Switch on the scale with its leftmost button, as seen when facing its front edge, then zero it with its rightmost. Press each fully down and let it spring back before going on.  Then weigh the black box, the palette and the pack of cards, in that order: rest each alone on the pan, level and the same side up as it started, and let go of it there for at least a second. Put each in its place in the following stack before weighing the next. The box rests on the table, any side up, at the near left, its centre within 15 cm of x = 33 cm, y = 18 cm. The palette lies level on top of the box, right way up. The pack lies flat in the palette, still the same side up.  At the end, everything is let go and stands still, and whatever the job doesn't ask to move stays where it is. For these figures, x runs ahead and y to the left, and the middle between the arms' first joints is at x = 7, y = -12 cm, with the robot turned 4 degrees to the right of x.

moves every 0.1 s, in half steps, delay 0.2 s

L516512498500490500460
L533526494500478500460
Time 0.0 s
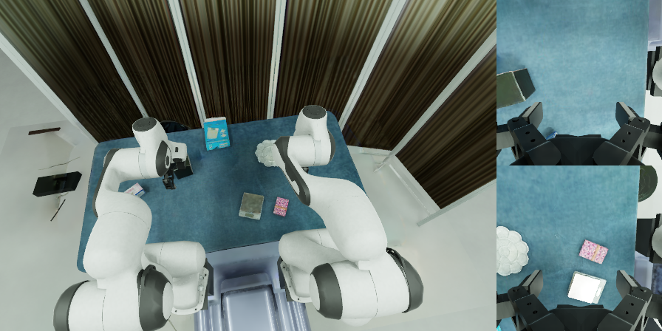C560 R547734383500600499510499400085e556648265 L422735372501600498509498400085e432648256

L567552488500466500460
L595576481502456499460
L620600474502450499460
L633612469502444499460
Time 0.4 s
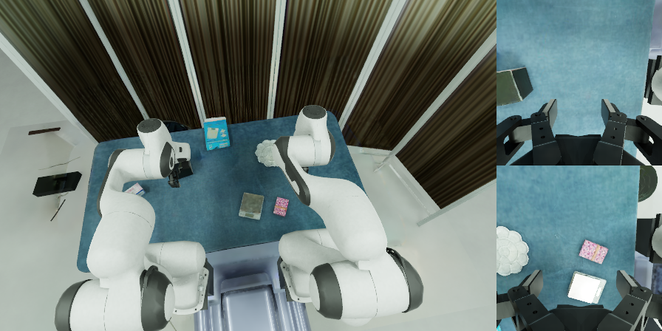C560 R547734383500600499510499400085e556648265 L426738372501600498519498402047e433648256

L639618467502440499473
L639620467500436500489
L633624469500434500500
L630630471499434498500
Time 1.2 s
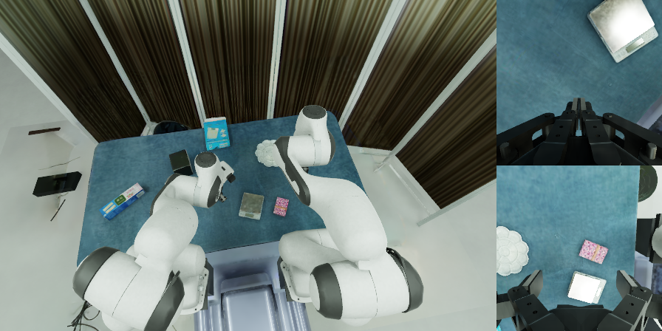C560 R547734383500600499510499400085e556648265 L463769365499600503572503431001e439645266

L612630478492440493499
L597620484491444492499
L569598494490450490499
L547582498490454487499e455526701
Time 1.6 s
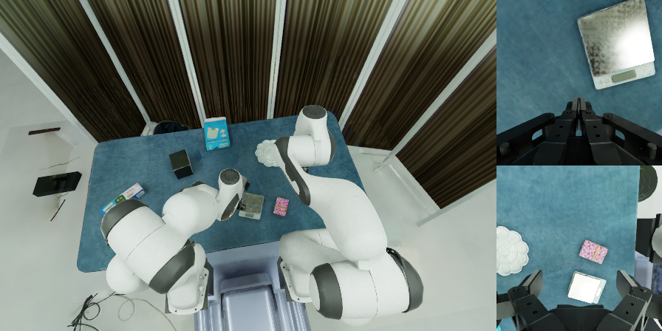C560 R547734383500600499510499400085e556648265 L479787360496600505590506456001e444642288

L532558498490466487499
L522538495490480490499
L515520496493490495499
L510508500
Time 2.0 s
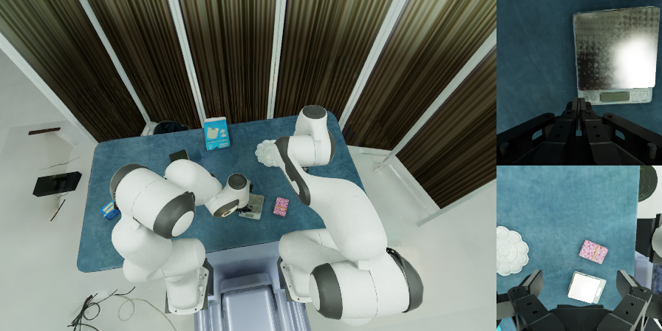C560 R547734383500600499510499400085e556648265 L484798360498600502597502475001e441643312

L507502502
L504502499
L504502499
L503504498
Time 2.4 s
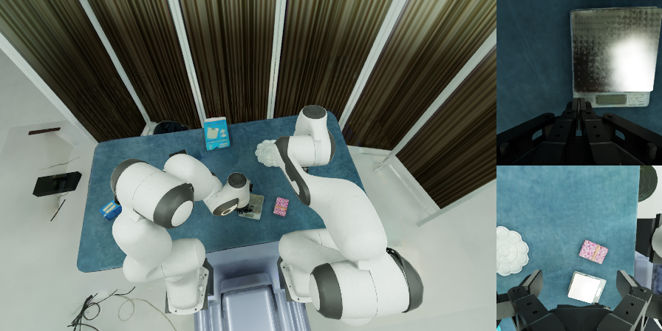C560 R547734383500600499510499400085e556648265 L486799360500600500598500478001e439644316

L503504498
L503502498
L503502498
hold
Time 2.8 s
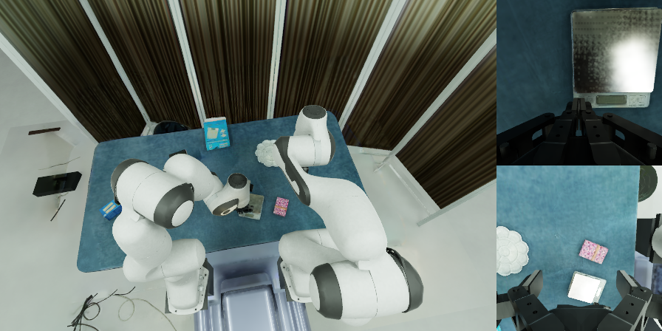C560 R547734383500600499510499400085e556648265 L486799360499600501598501478001e439644316

hold
hold
hold
hold
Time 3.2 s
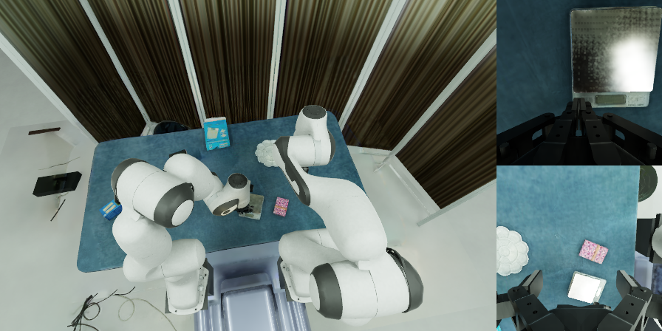C560 R547734383500600499510499400085e556648265 L486799359499600500598501478001e439645317

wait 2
L497506500
L493512498500496500499
L493512498
L495512497
L499508496
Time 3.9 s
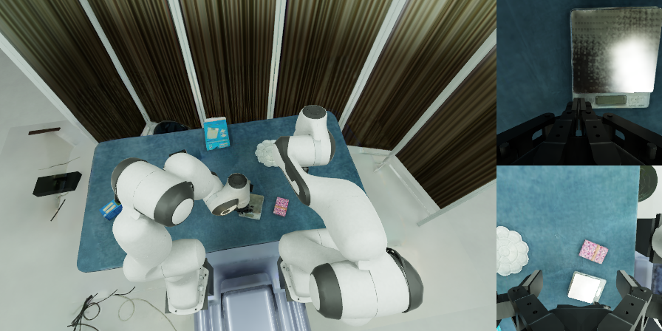C560 R547734383500600499510499400085e556648265 L486800360500600500598500479001e439645318

L500504497
hold
hold
hold
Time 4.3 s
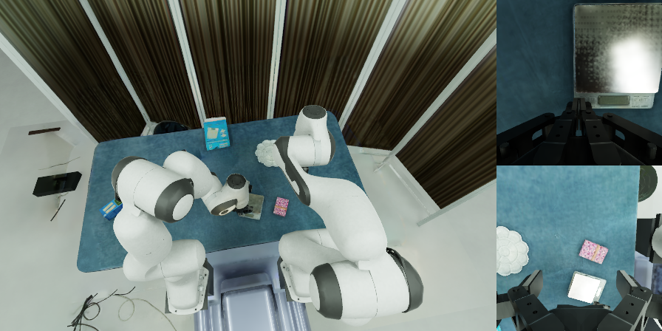C560 R547734383500600499510499400085e556648265 L485801359500600499598500480001e439645320

hold
hold
hold
hold
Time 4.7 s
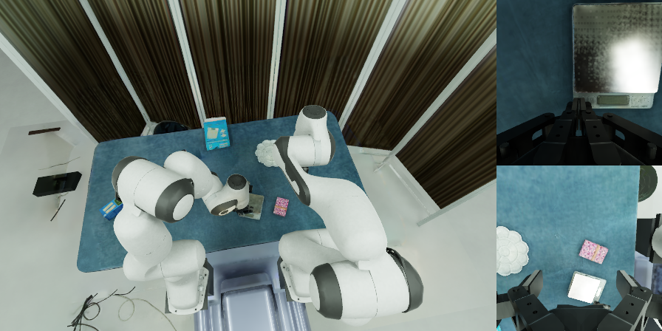C560 R547734383500600499510499400085e556648265 L485801359500600500598500480001e439645320

L503502500
L504506499
L506510498
L505514496
L505516496
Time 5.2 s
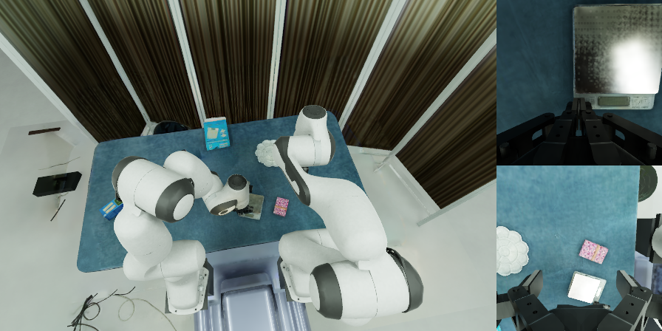C560 R547734383500600499510499400085e556648265 L485801359499600501598501480001e439646320

L505516496
L503512498
L500500500500500500499
hold
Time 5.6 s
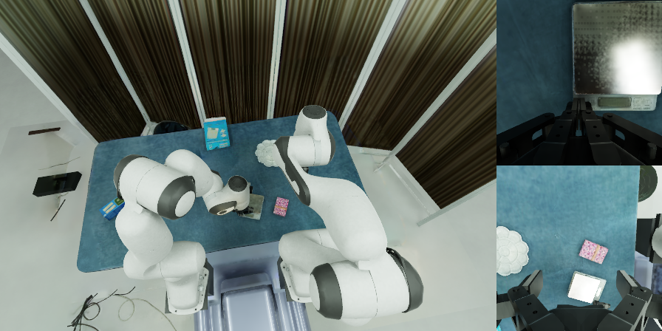C560 R547734383500600499510499400085e556648265 L485803359499600501598501480001e439646322

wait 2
L500504500497500500499
L499508498496500498499
L499508498
L499508498
L499508498
L499508498
L499508498
L499508498
L499508498
L499508498
L499508498
L499508498
L499508498
L499508498
L499508498
L499504498
L500498500
L500488500
L500480500
L497466500
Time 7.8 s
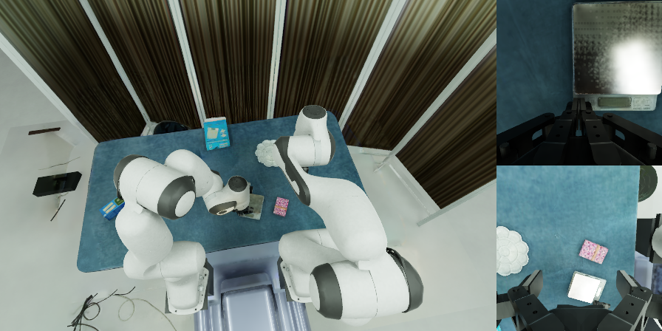C560 R547734383500600499510499400085e556648265 L486803359499600501598501480001e439646321

L489456499
L501458494
L513466490505502509499
L536478481506502511499
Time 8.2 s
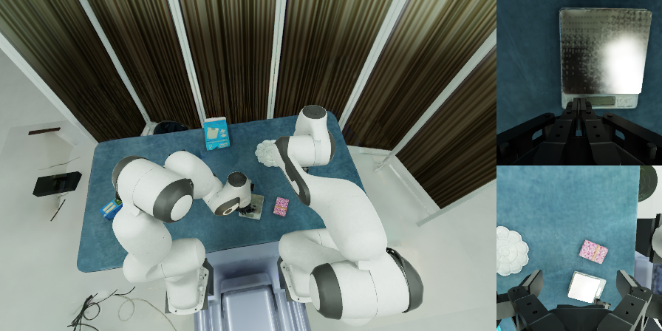C560 R547734383500600499510499400085e556648265 L490799359504600498598495481001e439645319

L560488476502500509499
L574494475501500507499
L583500476499500506499
L565514482495500504499
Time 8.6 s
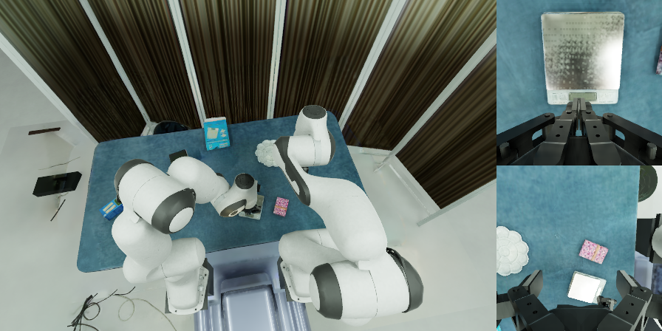C560 R547734383500600499510499400085e556648265 L497796357502600501598498480001e441644315

L546528487492500503499
L522534493492500503499
L509534498492498503499
L502530499492498503499
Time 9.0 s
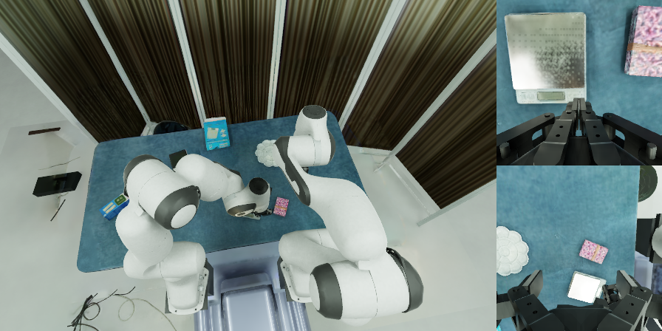C560 R547734383500600499510499400085e556648265 L507796355502600503598499479001e443646319

L500524500
L500514500
L502508499
hold
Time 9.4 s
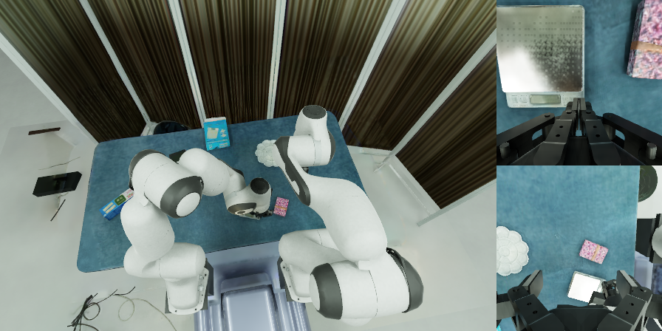C560 R547734383500600499510499400085e556648265 L507801355501600500598499480001e444649325

hold
hold
hold
hold
